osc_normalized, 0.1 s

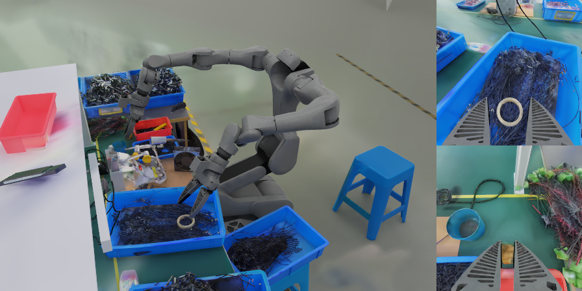R 757 -237 47, 43 -2 -90, -3 -100 1, 25. L 632 436 95, 64 13 -76, 21 -98 0, 81. Camera 886 1480 1111, -28 -77 -56, -94 34 0

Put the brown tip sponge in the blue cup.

[0.011, -0.001, 0.079, 0.008, -0.014, -0.004, 0.66, 0.000, 0.000, 0.000, 0.000, 0.000, 0.000, -0.36]
